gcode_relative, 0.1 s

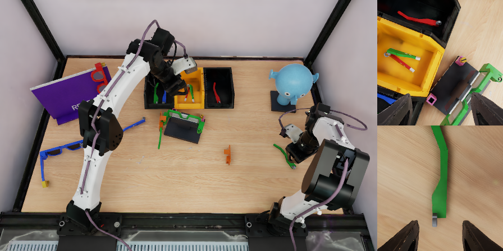R 232 -401 56, 0 0 -100, 51 -86 0, 40. L 440 10 190, 12 -51 -85, -92 -37 9, 56. Camera -164 -6 964, 50 -1 -87, 0 -100 1

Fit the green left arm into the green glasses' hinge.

T1 G91 G1 X0.0 Y0.0 Z0.0 A0.0 B0.0 C0.0 S39.9
T2 G91 G1 X-8.4 Y3.2 Z-11.7 A2.1 B-1.2 C-8.7 S55.6
